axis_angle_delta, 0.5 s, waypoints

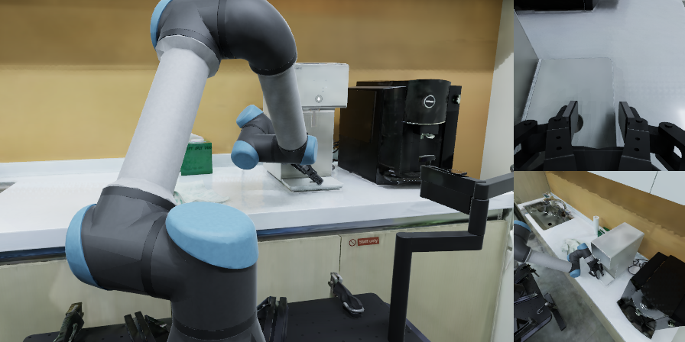R 615 -391 45, 2 -74 -67, -100 0 -4, 39. Camera -484 56 326, 95 -23 -22, -23 -97 0

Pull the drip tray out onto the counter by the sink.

position: 0.1 0.0 -0.5; gripper: 0.0
